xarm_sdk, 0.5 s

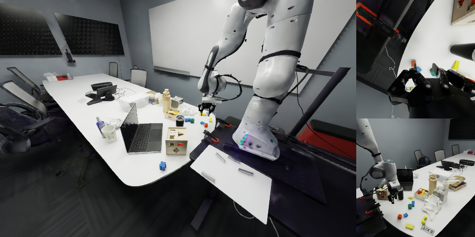R 334 -129 158, -3 3 -100, 79 61 0, 56. Camera 1 611 610, 55 -64 -54, -75 -66 3
arm.set_servo_cartesian([334.0, -128.9, 158.3, -179.7, -2.5, 127.9])
arm.set_gripper_position(545)

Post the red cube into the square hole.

arm.set_servo_cartesian([331.6, -175.8, 108.7, -179.8, -1.0, 127.8])
arm.set_gripper_position(547)
